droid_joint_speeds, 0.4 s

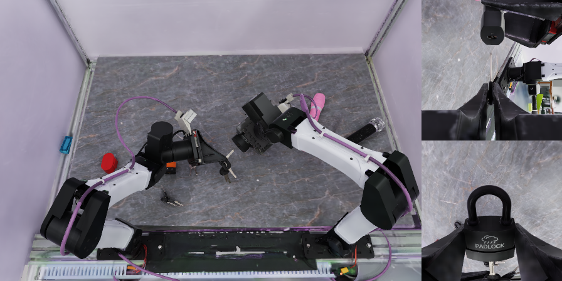R joints 42 91 73 -43 15 86, 298 -49 142, 51 12 -85, -62 -64 -46, 53. L joints -27 78 30 26 43 -50, 234 35 146, 30 -92 -27, -32 -36 88, 5. Camera -160 37 979, 47 3 -88, 0 -100 -3

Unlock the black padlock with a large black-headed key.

[0.04, 0.00, 0.00, -0.01, 0.01, 0.02, 0.55, 0.00, 0.00, 0.00, 0.00, 0.00, 0.00, 1.00]
